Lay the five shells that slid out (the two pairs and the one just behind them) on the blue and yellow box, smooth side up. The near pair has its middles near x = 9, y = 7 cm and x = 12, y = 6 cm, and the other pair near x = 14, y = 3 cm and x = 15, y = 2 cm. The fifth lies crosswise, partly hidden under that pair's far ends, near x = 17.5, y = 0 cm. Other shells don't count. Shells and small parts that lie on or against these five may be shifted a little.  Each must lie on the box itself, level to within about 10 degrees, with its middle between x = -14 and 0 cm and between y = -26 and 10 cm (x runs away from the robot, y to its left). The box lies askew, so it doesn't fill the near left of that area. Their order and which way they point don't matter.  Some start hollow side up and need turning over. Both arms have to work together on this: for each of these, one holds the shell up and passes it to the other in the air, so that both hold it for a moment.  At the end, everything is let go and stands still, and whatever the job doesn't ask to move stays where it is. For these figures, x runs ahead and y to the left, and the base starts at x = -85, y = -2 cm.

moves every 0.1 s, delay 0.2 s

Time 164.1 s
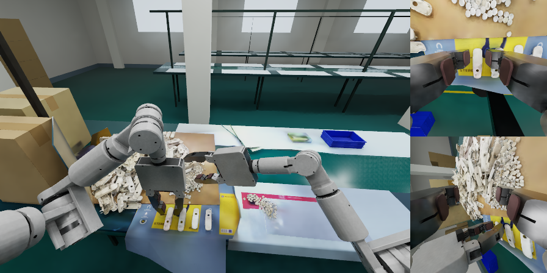C534 R487637387423547543540589476101e618636291 L465664352499600503600501491048e405600321 E500534

L501486500500500500509
L501485501
L500489501
L500489501500500500532
L500487500500500500531
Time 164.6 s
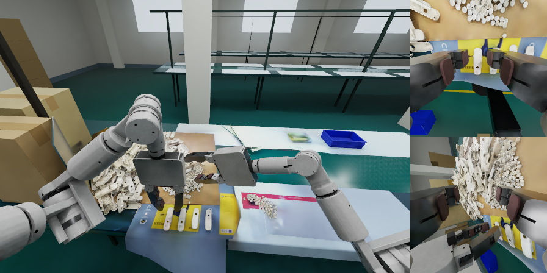C534 R487637387423547543540589476101e618636291 L465657352499600503600501491056e406596322 E500534

L500486500500500500509
L500485501
L500491501
L500492501501500500516
L500488500500500500516e499490503
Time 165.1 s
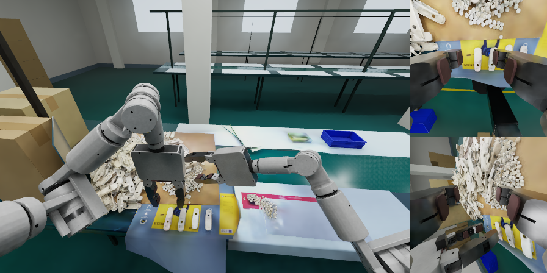C534 R487637387423547543540589476101e618636291 L465651352499600503600501491086e408592324 E500534

L500489500e498490503
L499495501
hold
hold
hold
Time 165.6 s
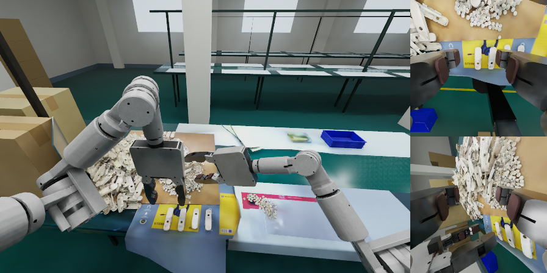C534 R487637387423547543540589476101e618636291 L465647352499600503600501491101e408589325 E500534

L499499502500498500500e500502499
L498499506500492499500e500500500
L497499512500484499500e499499500
L494500517500477499500e500496501
L492499520499472499500e500495501
L490500523499468499500e501494501
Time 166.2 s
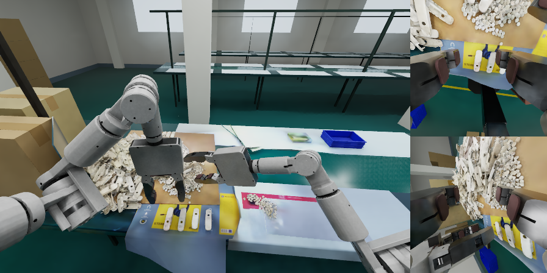C534 R487637387423547543540589476101e618636291 L464647355499600502600500510101e407588325 E500534

L488500524499464499500e500493501
L486501524498463499500e501493501
L484501524498463500500e501492501
L483502522498463500500e501492501
L483503519498465500500e500494501
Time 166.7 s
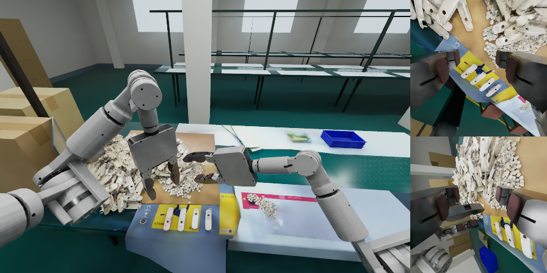C534 R487637387423547543540589476101e618636291 L457648368500600500572500570101e407586325 E500534

L484503516498468501500e500494501
L485503513498472501500e501494501
L487503510499477500500e500497500
L490503507499483500500e500498500
L494502504499491501500e501497500
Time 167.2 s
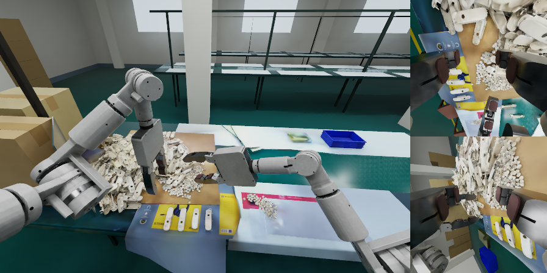C534 R487637387423547543540589476101e618636291 L449649378500600497517503598101e407582326 E500534

L498500501499497501500e501498500
hold
hold
hold
hold
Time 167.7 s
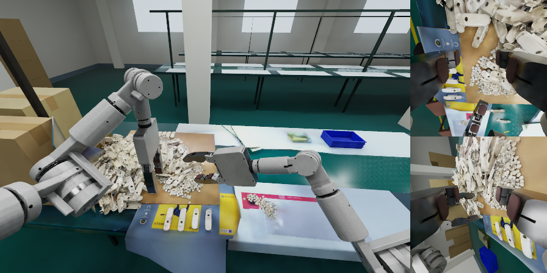C534 R487637387423547543540589476101e618636291 L447650380500600496505504600101e407581326 E500534

L500506500
L500511501501500499500
L500509501
L498508501
L498508502500501500500
L498509502
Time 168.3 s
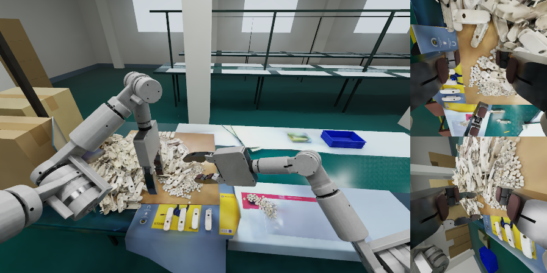C534 R487637387423547543540589476101e618636291 L447653380501600497505503600101e406584326 E500534

L498508502499501500500
L499504501
L499503501
L499504502
L499505502
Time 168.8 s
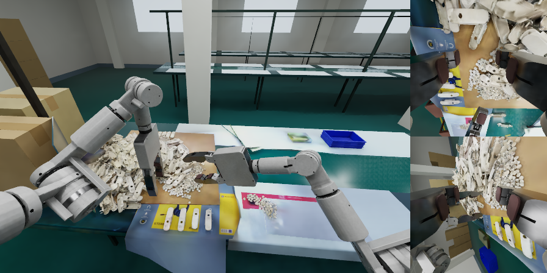C534 R487637387423547543540589476101e618636291 L446656381501600496506504600101e405585325 E500534

L499505502
L500504501
L500503501
L500503501
L499503501
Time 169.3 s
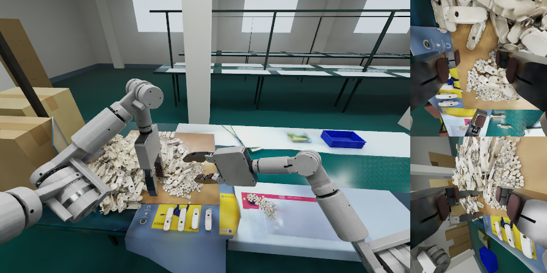C534 R487637387423547543540589476101e618636291 L446658382501600496506504600101e405586325 E500534

L499503501
L500502501
L500502501
L500502501
L500502501
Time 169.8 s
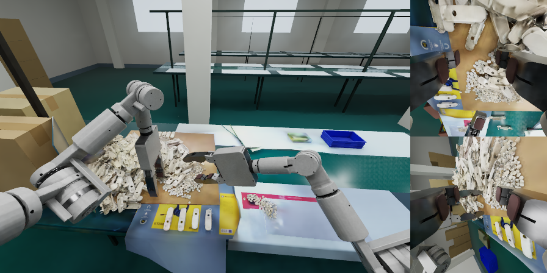C534 R487637387423547543540589476101e618636291 L446660383501600496506504600101e405586325 E500534

L500502501
L500502500
L499502500
L499502501
L500502500
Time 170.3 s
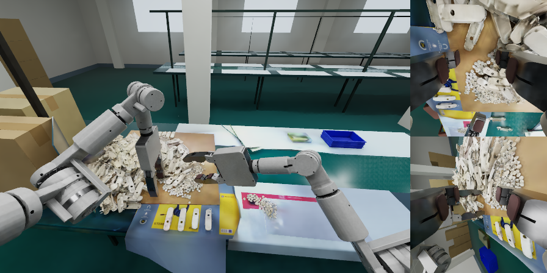C534 R487637387423547543540589476101e618636291 L446661383501600496506504600101e405586325 E500534

L500502500
L500502500e495499501
L500502500e495499501
L498502500
hold
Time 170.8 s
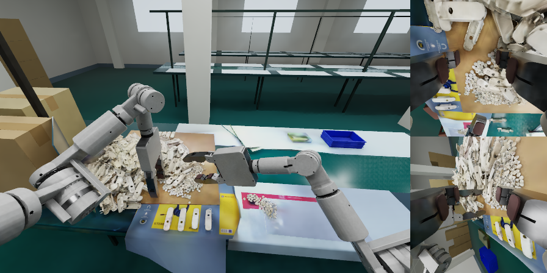C534 R487637387423547543540589476101e618636291 L446662383501600496507504600101e404586325 E500534

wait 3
L500501500
L500502500500500501500
L500502498
L499501496
L498500494
L497500494
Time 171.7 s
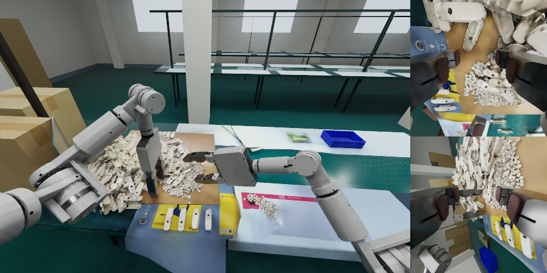C534 R487637387423547543540589476101e618636291 L446663384500600496507504600101e404587325 E500534

L498500495
L498500496
L498500496
L498501496
L499501496
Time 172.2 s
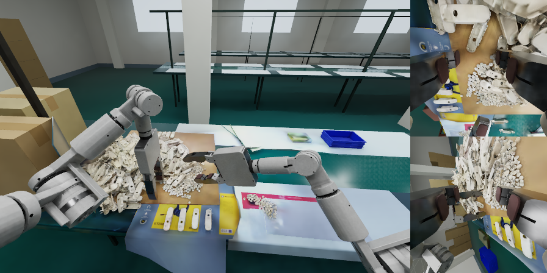C534 R487637387423547543540589476101e618636291 L445663381500600497507503600101e403589325 E500534

L499500497
L499500497499501500500
L499500497
L499500498
L499500498
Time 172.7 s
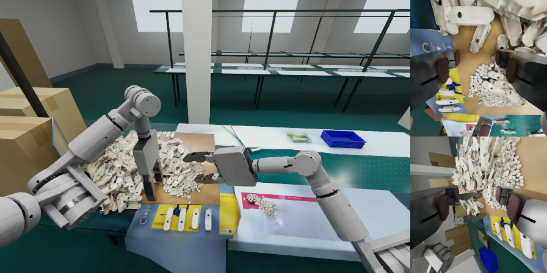C534 R487637387423547543540589476101e618636291 L444663379500600496507504600101e402590324 E500534

L498500498
L499500498500501500500
L499500498
L499500498
L499500498499501500500
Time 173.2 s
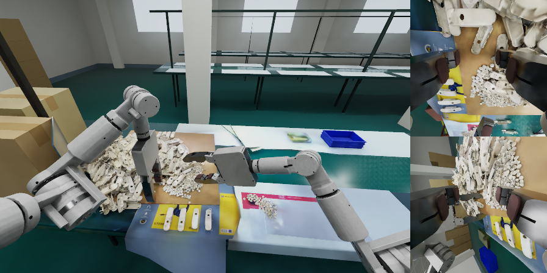C534 R487637387423547543540589476101e618636291 L444663378500600496508504600101e401591324 E500534

L499500498
L499500498
L500500498500501500500
L499500498
hold
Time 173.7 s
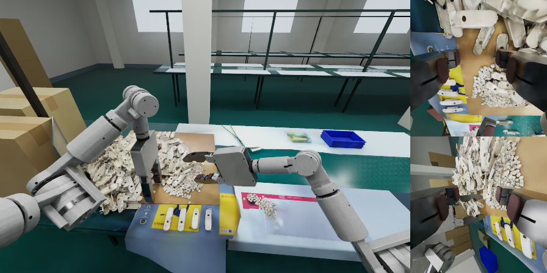C534 R487637387423547543540589476101e618636291 L443663377500600495509505599101e401591324 E500534

hold
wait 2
L499500499
L497500499499501500500
L495500499
L494500498
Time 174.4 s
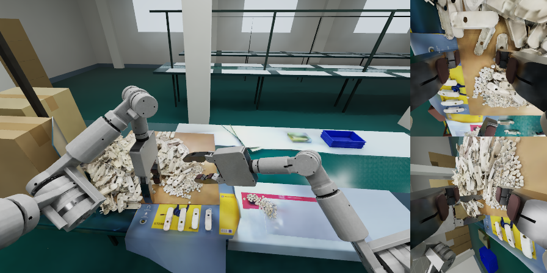C534 R487637387423547543540589476101e618636291 L443663377500600495510505599101e400592324 E500534

L494500498
L495500499
L497499501
L498497502
L499491502
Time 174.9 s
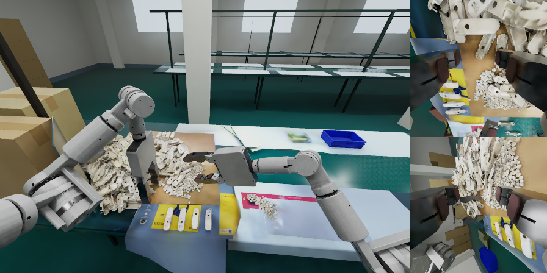C534 R487637387423547543540589476101e618636291 L440663376500600494510506599101e399592324 E500534

L500487501
L500491500
L499491500
L498487500501502500500
L499485500
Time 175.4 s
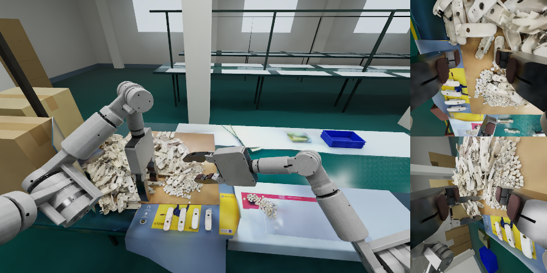C534 R487637387423547543540589476101e618636291 L439659376500600494510506599101e399589325 E500534

L499486499500502500500
L499486500
L499491500
L498491500500502500500
L498488500500503500500e505496501
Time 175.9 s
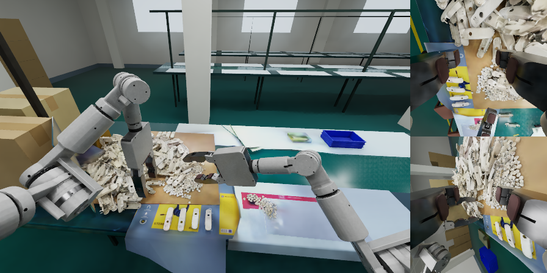C534 R487637387423547543540589476101e618636291 L438652376499600494513506599101e399585326 E500534

L498486500500503500500e505495501
L499486499500503499500
L498486499500503500500
L498486499500503500500
L499492500
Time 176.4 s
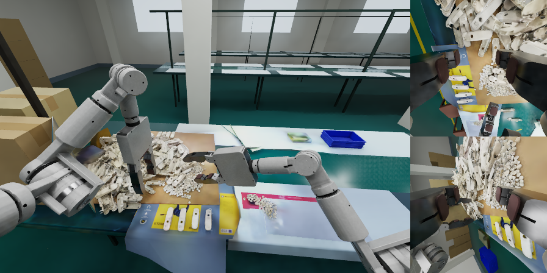C534 R487637387423547543540589476101e618636291 L438646375499600494519506598101e400582326 E500534

L500498501
hold
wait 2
L499499501501501500500e499501500
L498497503501504498500e496502500
L495495506502508497500e492503499
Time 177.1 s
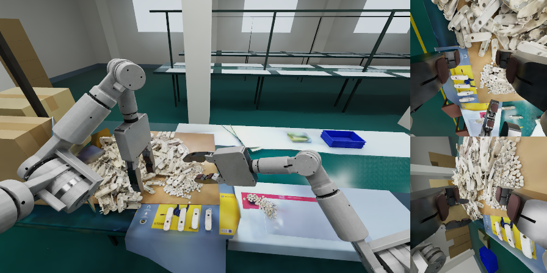C534 R487637387423547543540589476101e618636291 L437642376499600494521506598101e400580327 E500534

L493493509504511496500e488504499
L491490512505514494500e485505498
L488488514506516494500e484505498
L486487515507517495500e483505498
L484485515508517495500e483505497
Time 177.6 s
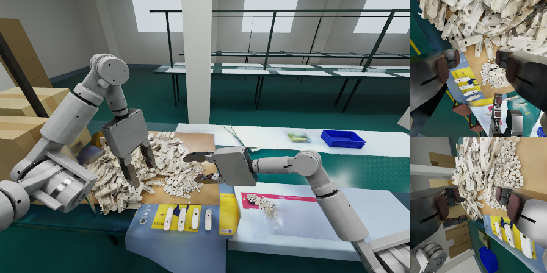C534 R487637387423547543540589476101e618636291 L434638380507600500542497591101e394582326 E500534

L482484515509517496500e482506496
L481484514510516497500e482506496
L481484513510514497500e483505496
L482485512509513498500e486504496
L484488509507510499500e489502497
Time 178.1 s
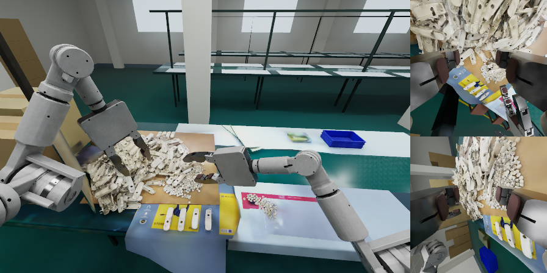C534 R487637387423547543540589476101e618636291 L425630388517598513568479570101e385584325 E500534

L488491506505507500500e491501498
L493494504503504500500e495501499
L497498502e498501499
hold
hold
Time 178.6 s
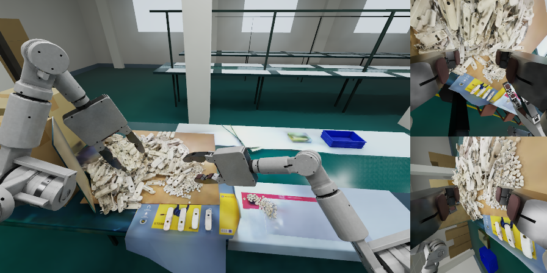C534 R487637387423547543540589476101e618636292 L419625391520596520577472557101e381586323 E500534

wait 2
R495499503e495500502
R480498508501498501500e482497507
R461497512501495502500e467494513
R444498512499493502500e453488518
R430500507499491501500e444484518
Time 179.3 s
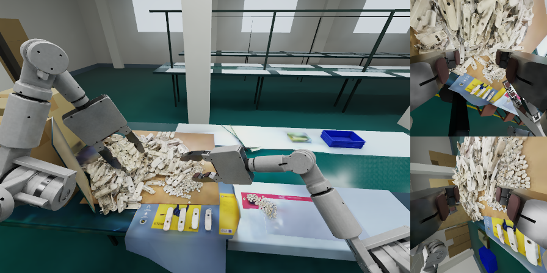C534 R481638390422546542540589478101e612635293 L418625392520596520577472557101e380586323 E500534

R423503498500490501500e440481515
R423507487500490500500e443480509
R430510480499490499500e449480506
R444509478499491498500e460482503
R466507484500495499500e476489501
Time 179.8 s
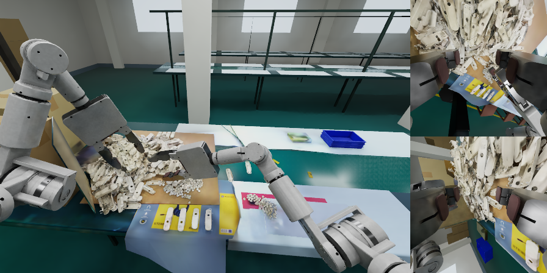C534 R444641390415546528543589485101e586627301 L418625392520596520577472557101e380586323 E500534

R487501493e492497499
R498501498
hold
hold
hold
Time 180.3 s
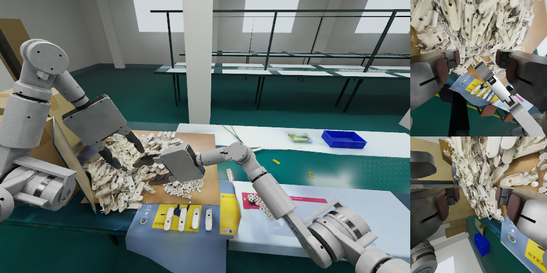C534 R432642385414546523545589488101e576622301 L418625392520596520577472557101e380586323 E500534

R498500506
R497501511
R497503512
R497505512
R498503506
R498503505
R498507508
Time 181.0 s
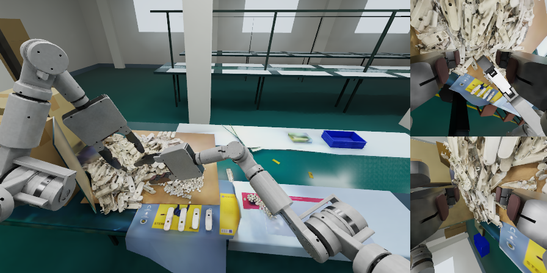C534 R431645390415547522545588488101e574619303 L418625392520596520577472557101e380586323 E500534

R499505505
R499504502
R499507501
R500509501
R500508500
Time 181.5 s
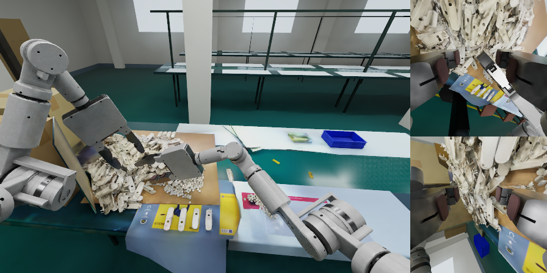C534 R431648393415547522545588488101e572618303 L418625392520596520577472557101e380586323 E500534

R500505500
R500504500
R500505500
R500503500500502499500
R500501500500504499500
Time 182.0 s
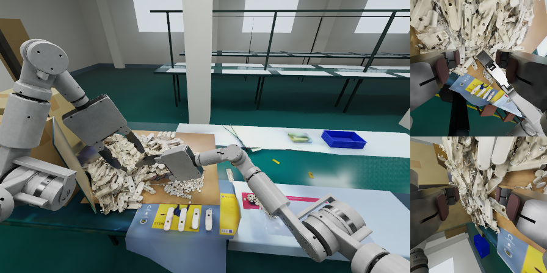C534 R430650393414546523545589488100e572619303 L418625392520596520577472557101e380586323 E500534

R500501500500508500500
R500501500500512500500
R500500498500513500500
R501501497500512500500
R502501497501513500500
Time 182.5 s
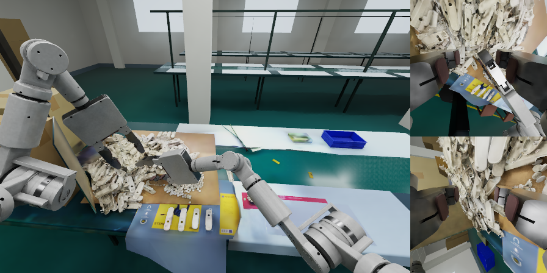C534 R430650394419547535543588481100e573625297 L418625392520596520577472557101e380586323 E500534

R503501497501514500500
R502500496500511500500
R502500497500508500500e499503496
R503500498500507500500e502501500
R503500499501506499500
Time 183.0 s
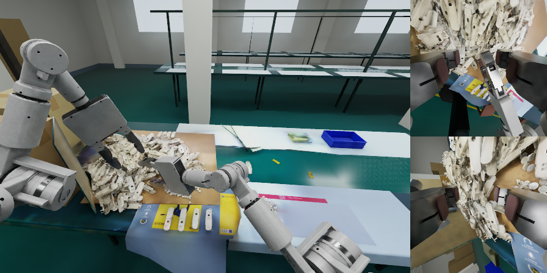C534 R432650393429546554536589471100e571633288 L418625392520596520577472557101e380586323 E500534

R502500498501505499500
R501500497500504500500e502499502
R501500498500503500500e505498506
R503500500501503499500
R502500500500503500500
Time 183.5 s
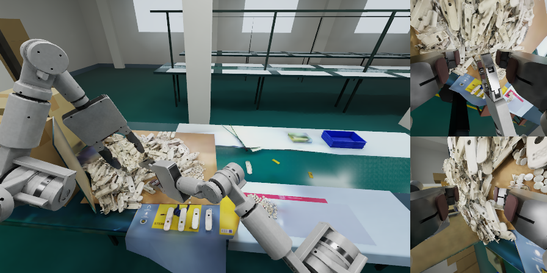C534 R433650392435547561533588467100e570634287 L418625392520596520577472557101e380586323 E500534

R502501498500503500500
R502500498500503500500e503497506
R501500498500503500500e505495510
R503500501
R502499499500502500500
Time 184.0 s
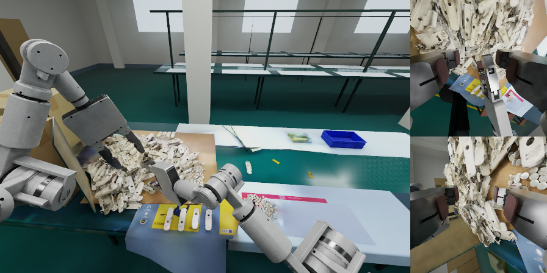C534 R435650392439547564531588465100e570633287 L418625392520596520577472557101e380586323 E500534

R502500499
R501500498500502500500e502497505
Re503496507
hold
hold
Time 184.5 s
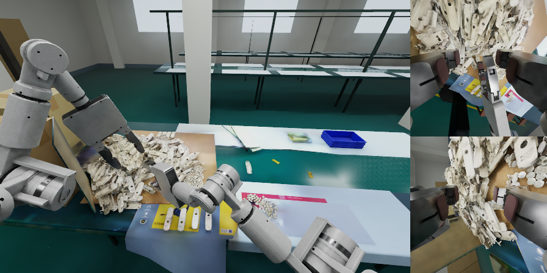C534 R436650392442547567530588464100e570633289 L418625392520596520577472557101e380586323 E500534

hold
hold
R503500498500503500500
R506500497500505500500
R506500493500507500500
R508500493500509500500
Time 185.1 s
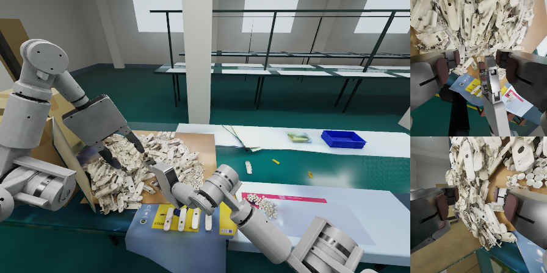C534 R437650392444547569529588464100e570632289 L418625392520596520577472557101e380586323 E500534

R507499490500508500500e492498497
R508499489500508500500e495497501
R506498493501505500500
R504500492500503500500
R508501490500505500500
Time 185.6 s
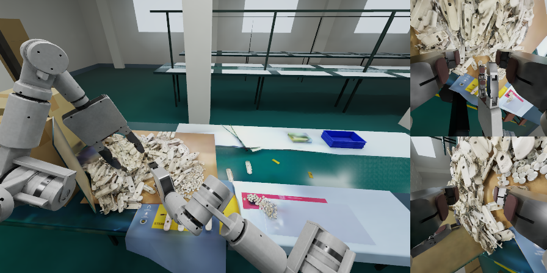C534 R442650388456547576523588459100e565633285 L418625392520596520577472557101e380586323 E500534

R506500491500504500500e498497503
R505500490500503500500e501495507
R508498491501504499500
R505499491
R503500489
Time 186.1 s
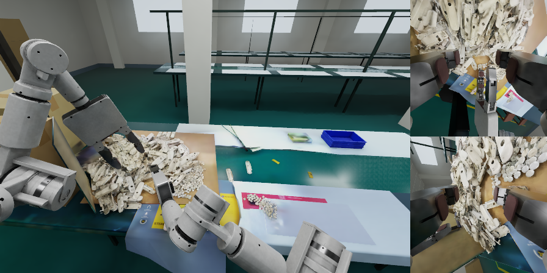C534 R446650383462547580519589458100e564633284 L418625392520596520577472557101e380586323 E500534

R505500488500501501500
R504501492e502499503
R503501492e503498505
R504499491
R501499494
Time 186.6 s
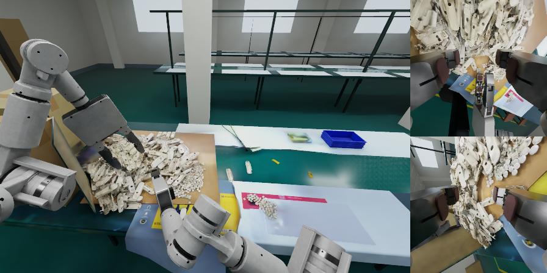C534 R448651378463546580518589457099e564634283 L418625391520596520577472557101e380586323 E500534

R500500497
R501500497
R501496498
R500492499
R499488500
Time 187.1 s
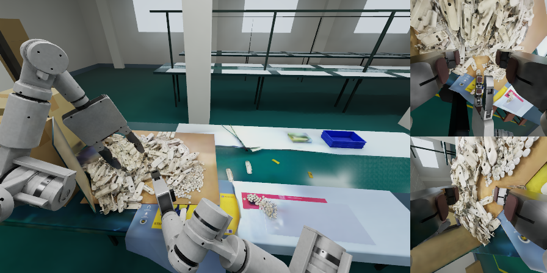C534 R449650375463546581518589457100e565634283 L418625391520596520577472557101e380586323 E500534

R500486500
R500488499
R500488499
R500487499e496491508
R500487499e496491509
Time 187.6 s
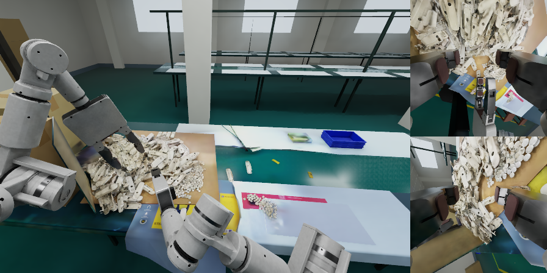C534 R450646375464547580519588457101e563633284 L418625391520596520577472557101e380586323 E500534

R500492500
R499497500
hold
hold
hold
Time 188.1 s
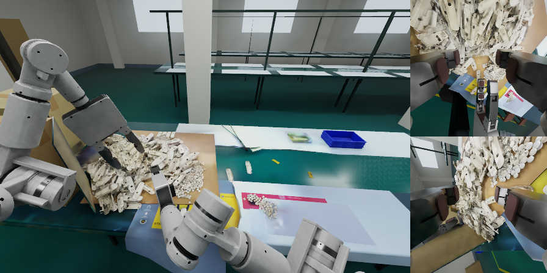C534 R450642375464547580519588457101e563631286 L418625391520596520577472557101e380586323 E500534

hold
R500500500e499499500
R500501499501499498500e499500499
R500502499501497496500e501502498
R499503498502495495500e503504497
R500504497503494494500e504505496
R501505497503494492500e505506496
R501506497504493491500e505506495
R500506496505491490500e508509494
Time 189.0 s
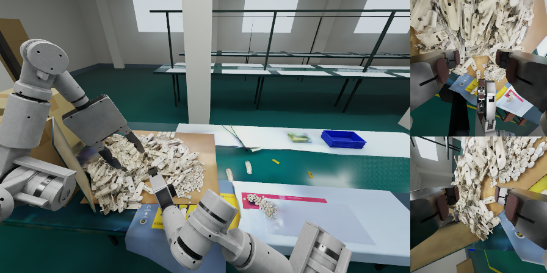C534 R450643374462547579531587463101e564633285 L418625392520596520577472557101e380586323 E500534

R502507496505490489500e508509493
R503507496505490489500e509510492
R503507496506490488500e509510491
R503507495508489487500e510510490
R504507495508489487500e512511490
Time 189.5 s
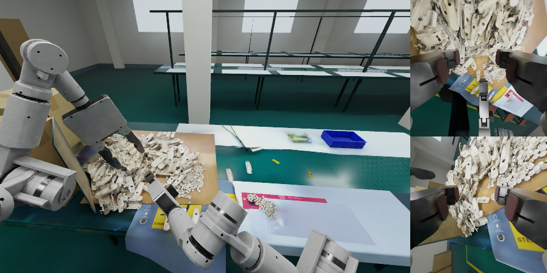C534 R450646372457548577555581480101e568637281 L418625392520596520577472557101e380586323 E500534

R505507495508489487500e511511489
R504506494509488487500e512511488
R505506494509488487500e513511488
R506506495509489487500e512510488
R507505495510489487500e512510487
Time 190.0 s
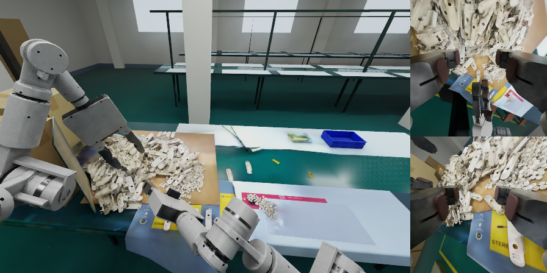C534 R451649368452547574576565508101e574643275 L418625392520596520577472557101e380586323 E500534

R507505494510489487500e512510487
R507505495510490488500e511509487
R507503495510490488500e511508487
R508504495510491488500e510507488
R507503495510492489500e510507488
